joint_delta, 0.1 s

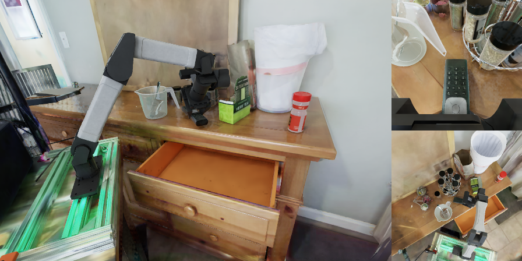R joints 3 127 110 -76 -44 -90, 416 110 27, -6 70 -72, 100 6 -3, 45. Camera 207 -587 340, 25 85 -47, 95 -32 -7

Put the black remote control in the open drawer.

R462451464543501552455
